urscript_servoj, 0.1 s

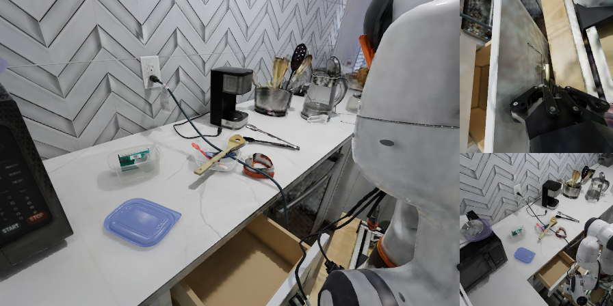R joints 19 16 52 -161 -62 124 54, 148 182 -150, 41 -51 -76, -84 11 -53, 12. Camera 155 508 446, 49 -70 -52, -80 -60 5
servoj([0.3313, 0.2722, 0.9023, -2.8139, -1.0765, 2.1719, 0.9491])
rq_move(220)

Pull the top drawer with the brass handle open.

servoj([0.3243, 0.2416, 0.9292, -2.8342, -1.0464, 2.1994, 0.9403])
rq_move(175)
